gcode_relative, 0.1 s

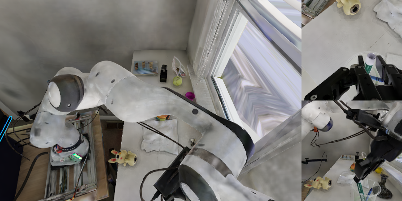R 406 -371 125, -26 47 -85, 87 49 1, 27. Camera 311 -471 720, 19 60 -77, 95 -31 0

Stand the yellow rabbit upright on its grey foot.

G91 G1 X0.7 Y0.0 Z0.5 A0.0 B0.0 C0.0 S26.2
